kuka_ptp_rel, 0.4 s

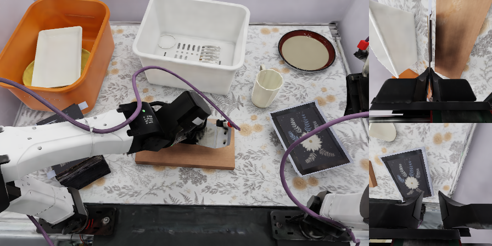R joints -26 77 69 -61 -12 -30, 251 -407 174, 41 3 -91, 12 -99 2, 39. L joints -62 83 60 -32 -19 43, 231 37 148, 55 -31 -78, -81 4 -59, 2. Camera -118 8 775, 48 2 -88, 3 -100 -1

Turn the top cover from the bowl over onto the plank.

R: GRIP(39.9)
L: PTP_REL {A1 -0.24, A2 -0.24, A3 -0.21, A4 0.25, A5 -0.21, A6 0.10}
L: GRIP(0.0)
